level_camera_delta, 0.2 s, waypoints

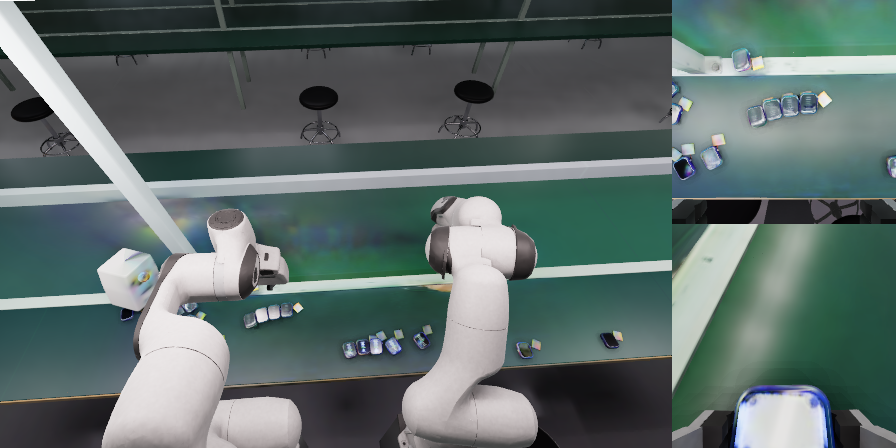R 400 1089 721, -36 93 -12, -34 -1 94, 50. L -226 793 429, -2 100 0, 100 2 5, 78. Camera 1107, -1 78 63, 100 1 0

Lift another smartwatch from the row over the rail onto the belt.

R502502510499502500495
